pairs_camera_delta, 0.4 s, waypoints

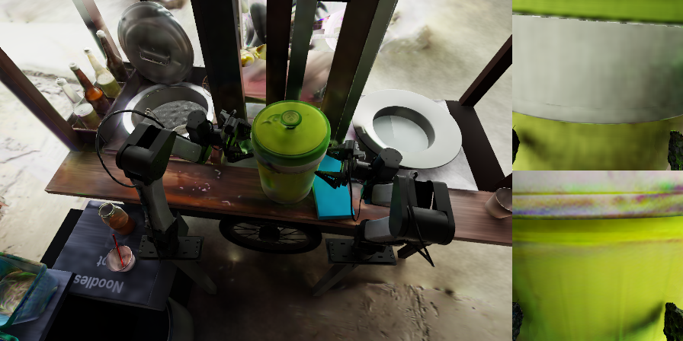R 207 -28 821, -95 -24 20, 31 -79 53, 90. L -6 -88 837, 97 17 -18, -24 80 -55, 94. Camera 855, -3 -55 -83

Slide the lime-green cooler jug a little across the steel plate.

R: position x=-24 y=-5 z=-15 rotation rx=+6.6 ry=-2.5 rz=-5.7 grip=-1 | L: position x=+7 y=+11 z=-33 rotation rx=+7.1 ry=+3.4 rz=+0.0
